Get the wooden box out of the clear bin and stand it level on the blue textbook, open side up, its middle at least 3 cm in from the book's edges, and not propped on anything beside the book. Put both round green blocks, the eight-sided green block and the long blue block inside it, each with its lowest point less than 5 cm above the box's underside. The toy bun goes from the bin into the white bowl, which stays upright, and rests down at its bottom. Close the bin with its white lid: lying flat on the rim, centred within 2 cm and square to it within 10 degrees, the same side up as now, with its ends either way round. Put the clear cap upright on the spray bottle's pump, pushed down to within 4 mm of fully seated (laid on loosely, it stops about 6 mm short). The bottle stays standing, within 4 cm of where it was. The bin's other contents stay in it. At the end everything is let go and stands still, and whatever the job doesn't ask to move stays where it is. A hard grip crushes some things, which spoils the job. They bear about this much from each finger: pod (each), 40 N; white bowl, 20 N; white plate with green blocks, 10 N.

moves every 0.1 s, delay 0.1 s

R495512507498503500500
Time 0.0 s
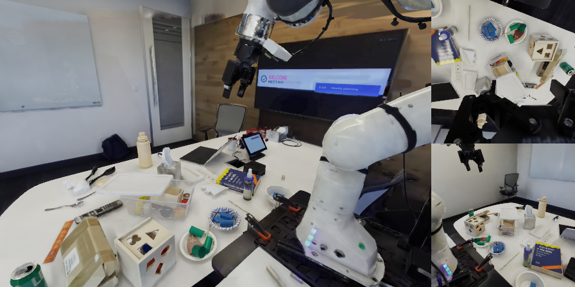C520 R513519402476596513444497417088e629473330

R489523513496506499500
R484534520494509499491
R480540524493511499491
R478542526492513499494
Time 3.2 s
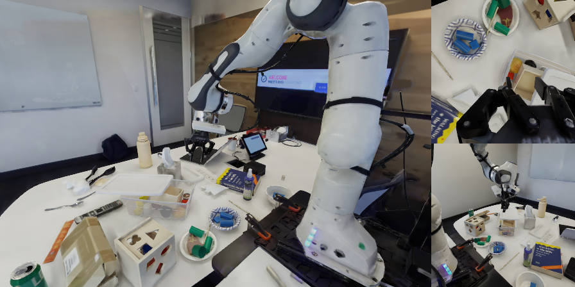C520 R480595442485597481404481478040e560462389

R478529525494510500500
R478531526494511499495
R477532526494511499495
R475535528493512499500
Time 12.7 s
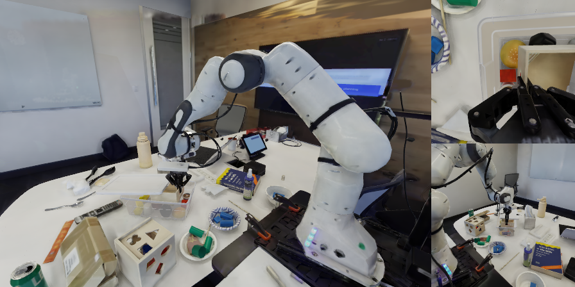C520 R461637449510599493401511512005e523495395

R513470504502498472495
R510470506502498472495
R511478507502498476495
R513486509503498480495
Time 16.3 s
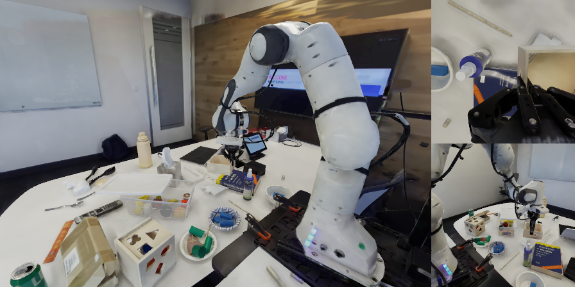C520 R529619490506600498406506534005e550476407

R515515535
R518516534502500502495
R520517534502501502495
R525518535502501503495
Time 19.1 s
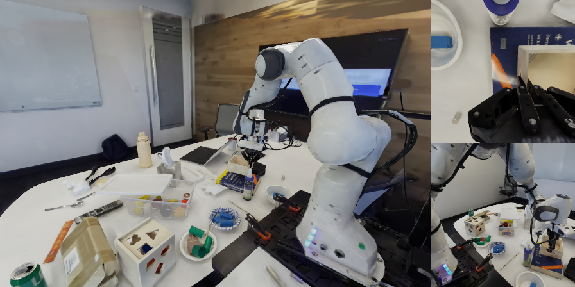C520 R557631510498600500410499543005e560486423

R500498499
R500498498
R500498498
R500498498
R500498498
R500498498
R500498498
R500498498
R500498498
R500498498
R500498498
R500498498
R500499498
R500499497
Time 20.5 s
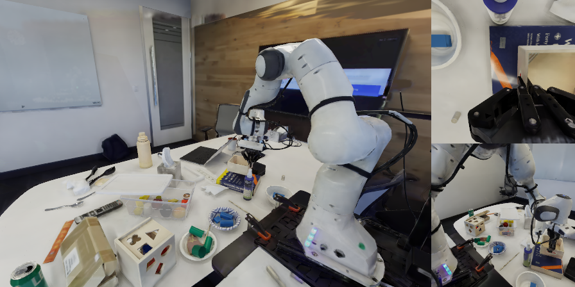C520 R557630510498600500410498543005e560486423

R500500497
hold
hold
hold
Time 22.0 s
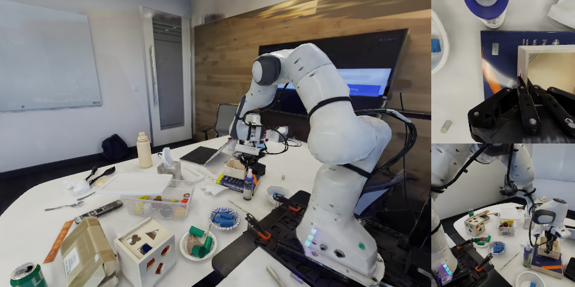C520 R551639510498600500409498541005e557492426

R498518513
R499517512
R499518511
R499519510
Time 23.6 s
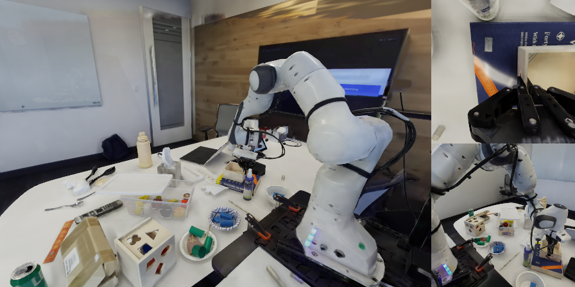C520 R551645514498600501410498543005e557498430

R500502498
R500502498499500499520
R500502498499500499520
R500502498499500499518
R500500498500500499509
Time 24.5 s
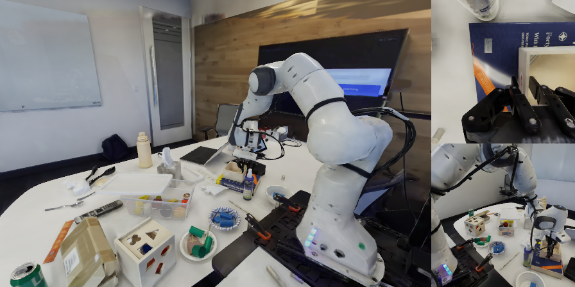C520 R551646513499600500410499544025e556500430

R501495499
R502495499
R503496499
R503482498
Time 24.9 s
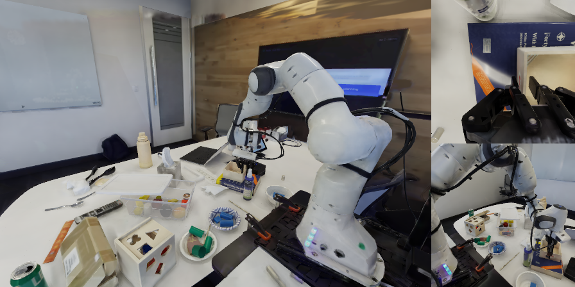C520 R550646514499600501410499544025e556499430

R502468497
R517457499
R531450501
R544464502498499500506
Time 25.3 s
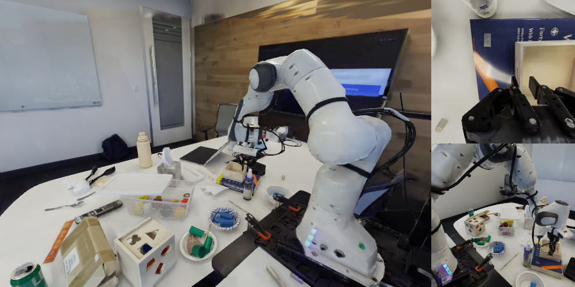C520 R553636516499600502410498544025e557495428

R550480503498499500506
R552496504
R541505502499497500500
R539508504499496500500
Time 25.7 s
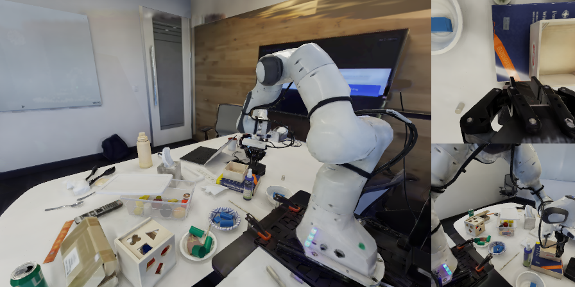C520 R568630519499600501411499546032e563490427

R538509507499496500500
R542510510499496500500
R536510510499496500500
R538511513499496500506
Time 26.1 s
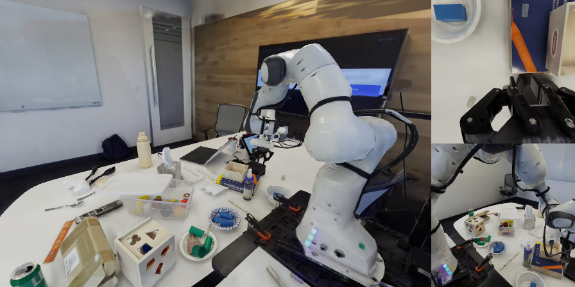C520 R579631520500600501411499546032e568491429

R540512516499496500506
R543513518499496500500
R537512517499496500500
R538513518499496500500
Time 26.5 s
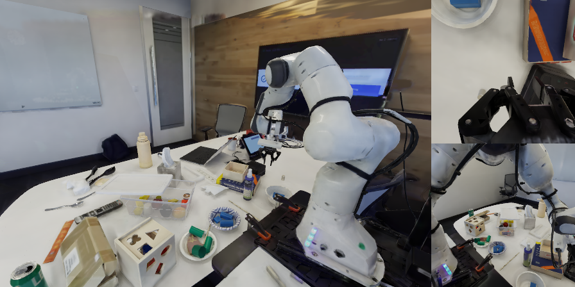C520 R592631523500600500411500546038e574493432

R540513518499496500500
R544514519500496500500
R537513517500496500500
R538513517500496500507
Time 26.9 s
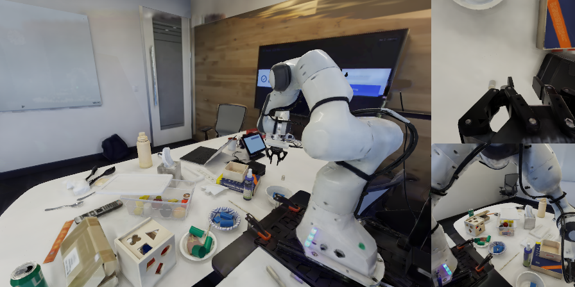C520 R603632526500600500411500546038e578496434

R535513517499496500507
R533513516499496500505
R530513515499496500500
R526513514499496500500
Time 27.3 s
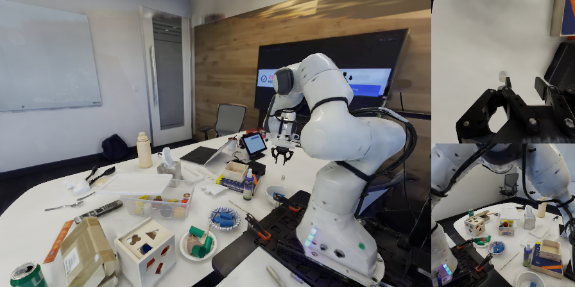C520 R612633529500600500411500546045e582499436

R517512511500496500500
R514511510500496500500
R512511509500496500500
R513510509499497500500
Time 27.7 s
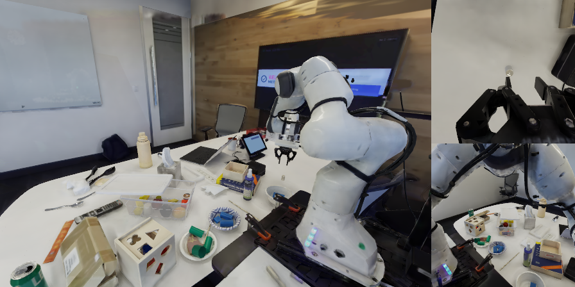C520 R616634531500600500411500546045e585501438

R514510508499497500500
R514510508499497500500
R515511508500496500500
R513511507500496500500
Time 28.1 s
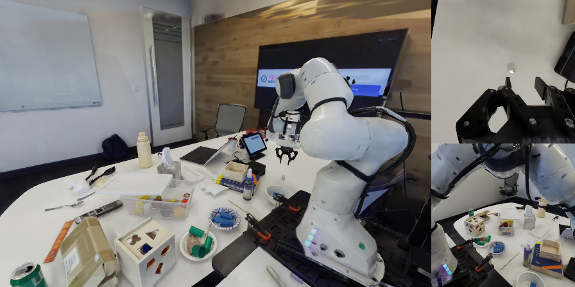C520 R619634532500600500411500546045e586502438

R510510506500496500500
R507510505499496500500
R505509505499496501500
R504509505499496501500
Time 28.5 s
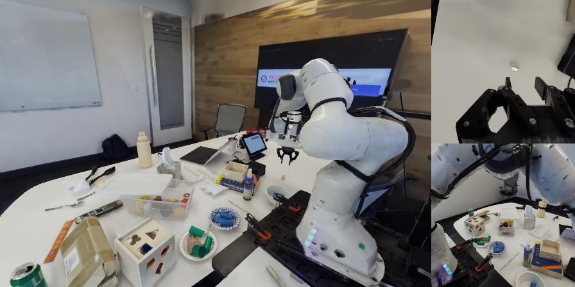C520 R620634532500600500411500546045e587504439

R505509505500497500500
R504509504
R502507503
R499504503
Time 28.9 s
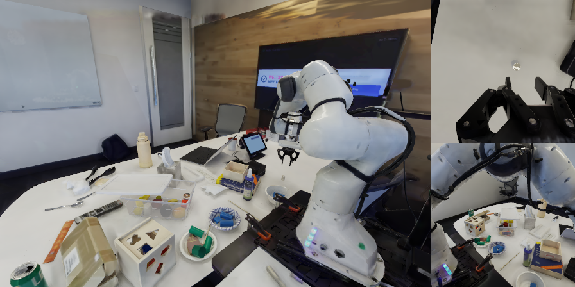C520 R622636533501600499410501544045e588505439

R498501502
R498499501
R499498500
R500498499
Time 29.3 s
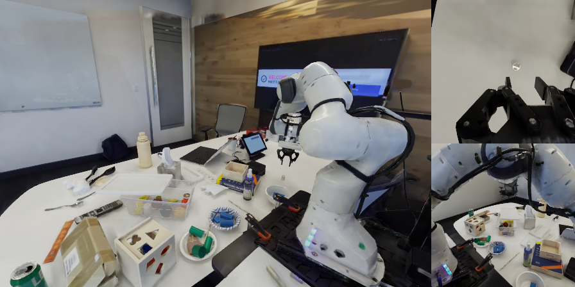C520 R621637533500600500410500543045e588506440

R500498499
R500498499
R500498499
R500498499
R500498499
R500498499
R500498499
R499499498
R499499498
R499499498
R499499498
R499500497
R499500497
R499500498
hold
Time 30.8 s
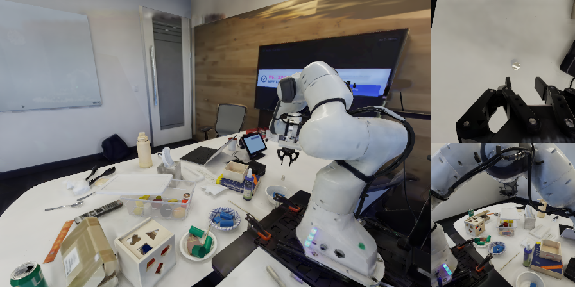C520 R622637533500600500410500544045e588506440

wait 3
R500514500
R500528500
R500542500
R502549501
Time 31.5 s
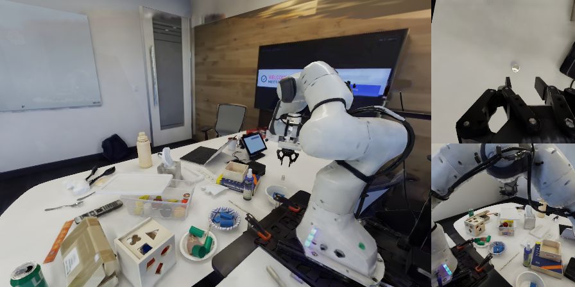C520 R620640532500600500410500543045e588507440

R503549503
R504543507
R504536511
R503530513
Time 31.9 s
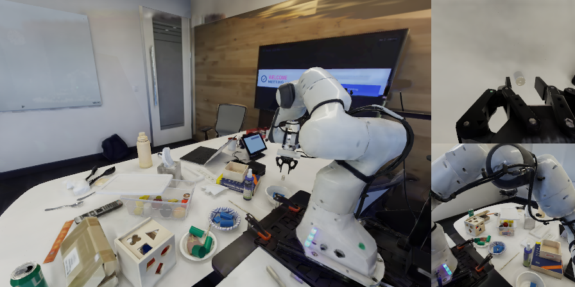C520 R620651529501600499410501543045e589513442

R503525514
R503522513
R503520513
R503520512
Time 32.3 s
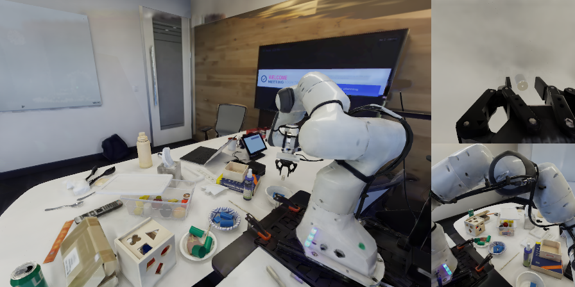C520 R621656530501600499410502543045e589517443

R502520511
R502520511
R502518510
R502515510
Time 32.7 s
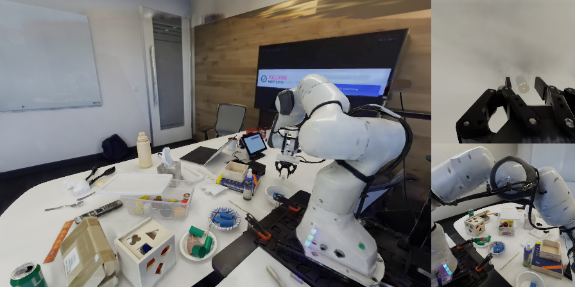C520 R621658530501600499410502543045e590520443

R502513510
R502511510
R502510510
R502510510
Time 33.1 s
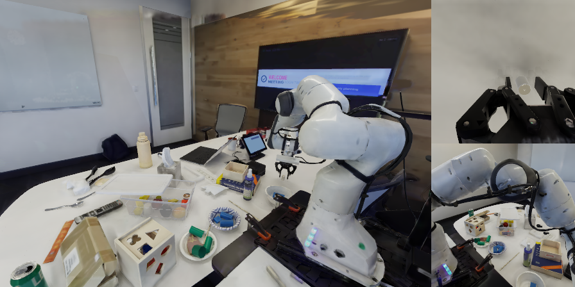C520 R621659530501600499409502542045e590521444

R502510509
R501509509
R500506508
R499501507
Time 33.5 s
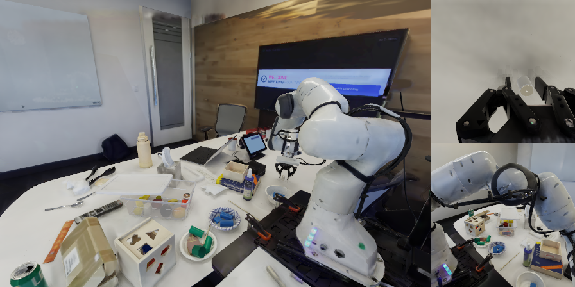C520 R622662531501600499410501543045e590523444

R498498505
R499496502
R499496499
R499498497
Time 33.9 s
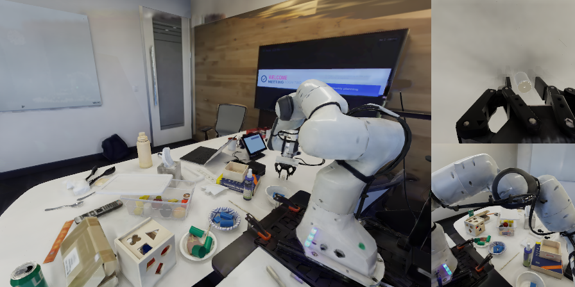C520 R621662534501600501410500544045e591525444

R500498496
R500498497
R501498497
R501498498
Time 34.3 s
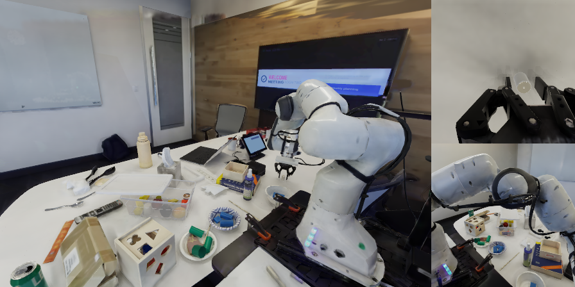C520 R621662533500600500410500544045e591525444

R501498498
R501498498
R500498498
R500498498
R500498498
R500498498
R500498498
R500499498
R500500498
R499500498
hold
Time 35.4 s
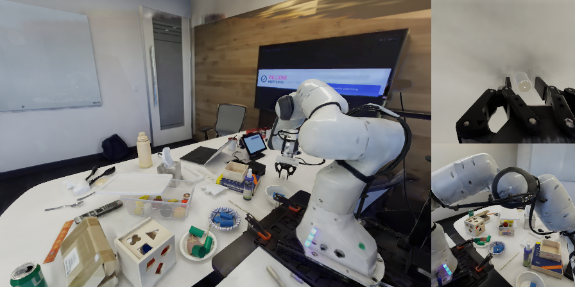C520 R621662533500600500410500544045e591525444

hold
hold
hold
hold
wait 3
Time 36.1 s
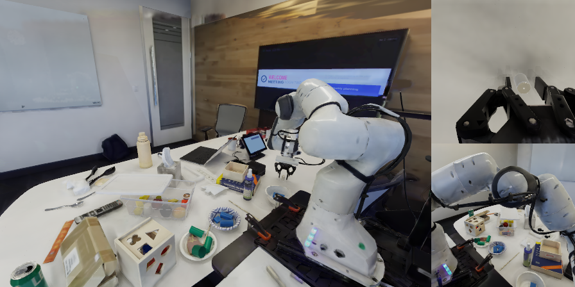C520 R621662533500600500410500544045e590524444

hold
R502500500500499500460
R501500500500499500460
R501500500500499500460
R501500500500499500469
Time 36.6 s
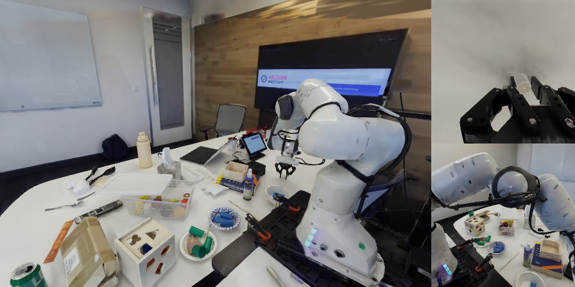C520 R621661533500600500410500544023e590524444

R501500500500499500478
R501500500500499500478
R501500500500499500478
hold
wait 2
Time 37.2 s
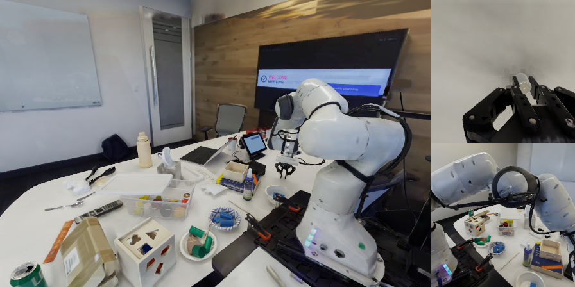C520 R621661533500600500410500543023e590524444

hold
R500487500
R499474499
R490455492500497500490
R481441484499495500490
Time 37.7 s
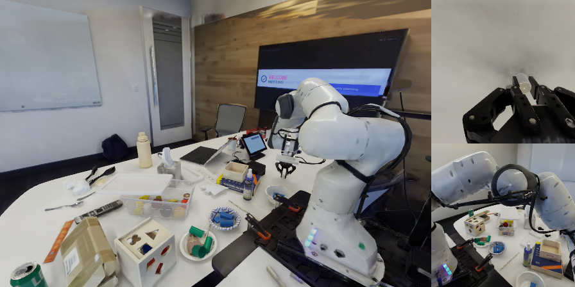C520 R621657534500600501410500543023e589519443

R466439471498490500490
R455441460498487500490
R448447452498486500490
R448450449499485499490
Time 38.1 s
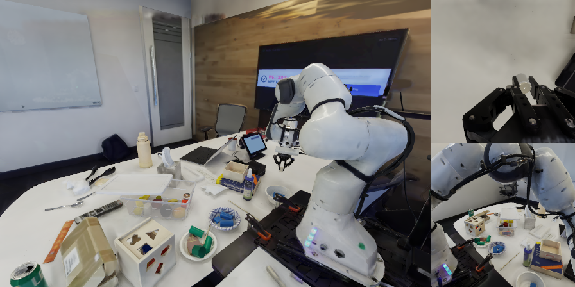C520 R611641528499600500405499533023e585503438

R449452449500484499490
R451452450500484499490
R452451451501484499490
R453450454501484499490
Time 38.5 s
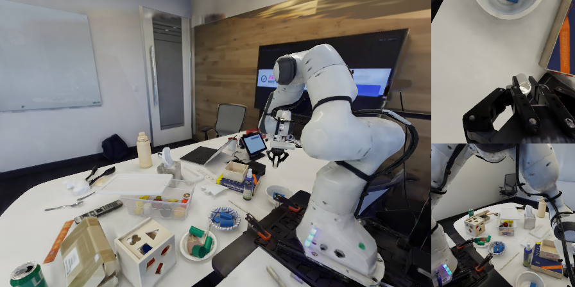C520 R595629514499600498401500517023e579486428

R454450455502484499490
R455450457502485499490
R455451458502485499490
R454452458502485500490
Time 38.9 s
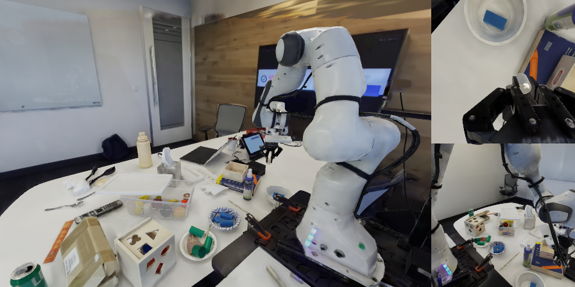C520 R580616502500600498400500500023e575473415

R457460462502486500490
R461468465502488500490
R465475468502489499490
R477483480502493499490
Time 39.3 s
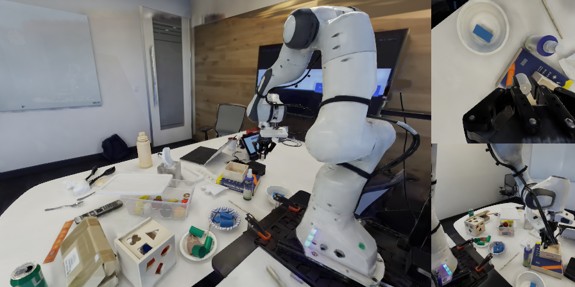C520 R567607490500600498401499484023e575465403

R475490482502494499490
R473494483502493500490
R470497483502493500490
R474497489503495500490
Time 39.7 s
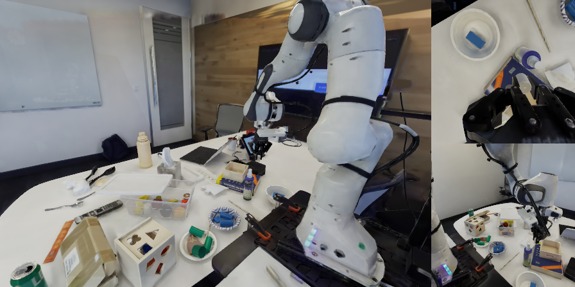C520 R559605482500600497403499475023e575462398

R479502493503496499490
R484505498503497499490
R486508500503498499490
R488508502503499500490
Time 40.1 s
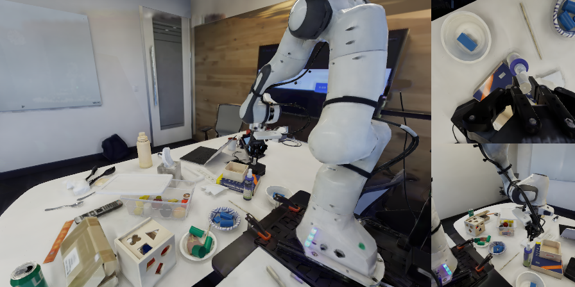C520 R554607477500600497405499469023e574461396

R491509506503500500490
R493510509503501500490
R495511511503501500490
R495512512
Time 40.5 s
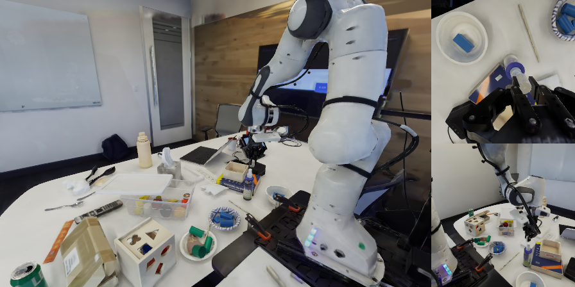C520 R552609475500600498405499467023e573462397

R494512512
R494511512
R494509513
R495506513
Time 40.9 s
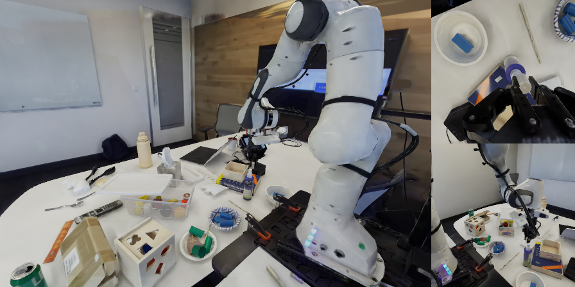C520 R552612474501600498406500467023e572462398

R495504513
R495502513502502501490
R495501514502502501490
R495501514502502501490
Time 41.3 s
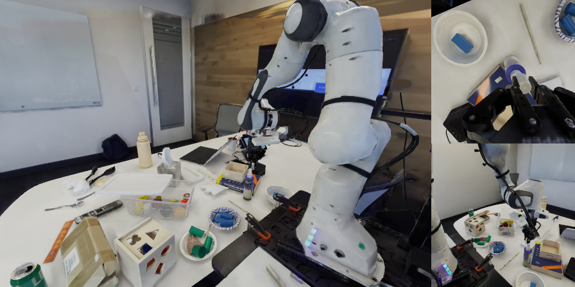C520 R552613475501600498406500467023e572463399

R495502513
R496502510
R497502508
R499501505
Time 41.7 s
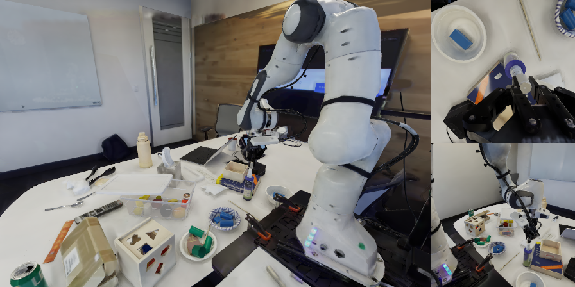C520 R551613477500600500405500468023e571463400

R500500502
hold
hold
R500499498
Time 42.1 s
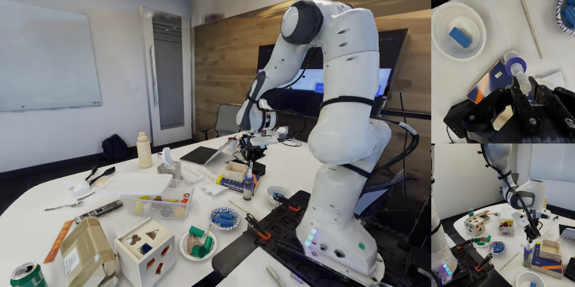C520 R551614478500600499405500469023e571464401

R500499498
R500499498
R500499498
R500499498
R500499498
R501499498
R501499498
R501499498
R501499498
R500499498
R500499498
R501500499
hold
R501501499
R501503499
R501503499
R500504499
R500505500
R500506500
R500507501
R500507501
R500508501
R500509502
R500510502
R500511503
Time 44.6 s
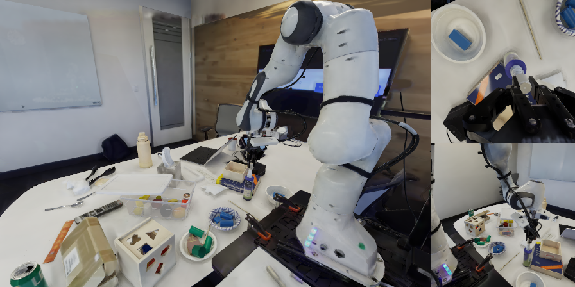C520 R551614477500600499405500469023e571464401

R500513504
R500514504
R500516504
R500519504
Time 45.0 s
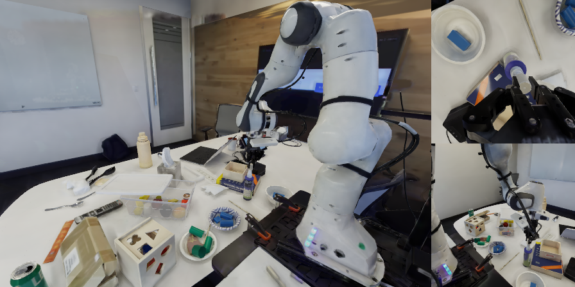C520 R551615477500600499405499470023e571465402

R501519503
R500500500500500500490
R500500500
hold
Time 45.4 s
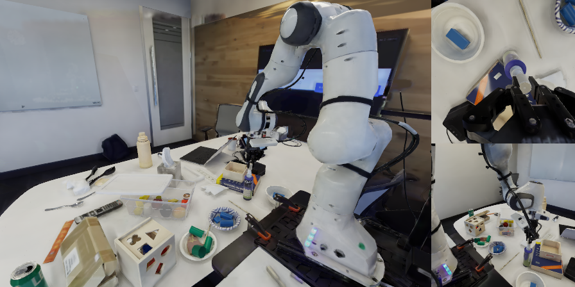C520 R550615478499600500405499470023e571465402

hold
hold
hold
R500497500
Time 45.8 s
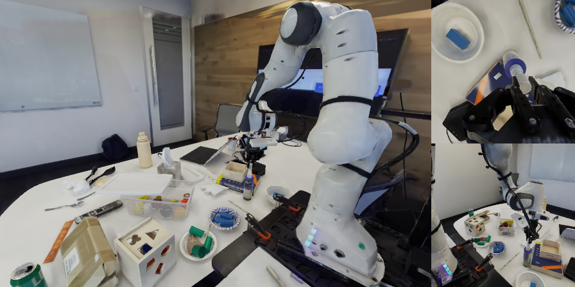C520 R550615478499600500405499470023e571465402

R500494500
R501493502
R503492503500498499490
R502494503
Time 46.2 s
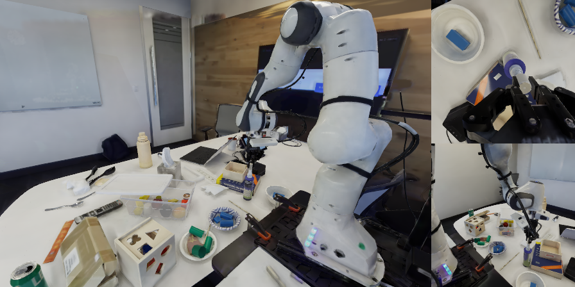C520 R551614477499600499405499470023e571464401

R502495503
R502496503
R502497503
R502497503
R502497503
R501497503
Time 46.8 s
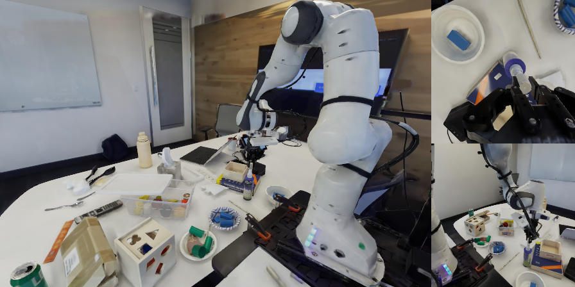C520 R551614477499600499405499470023e571464401

R501498503
R501499502
hold
hold
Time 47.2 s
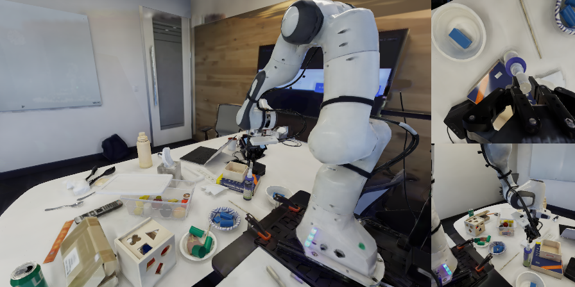C520 R551613478500600499405500469023e571464401

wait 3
R500501500
R499502499
R499503499
R499504499
R500505499
R500506499
R500507499
R500508499
R500509499
R499510500
R499510500
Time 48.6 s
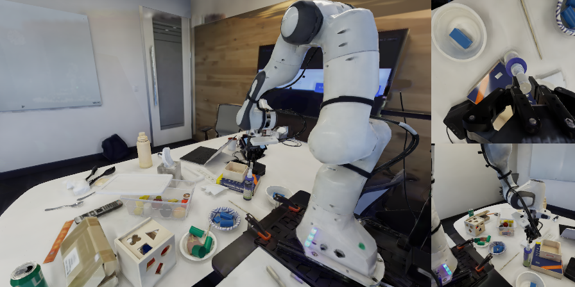C520 R551614478500600499405500468023e571464401

R499510501
R498511501
R498512502
R498513503
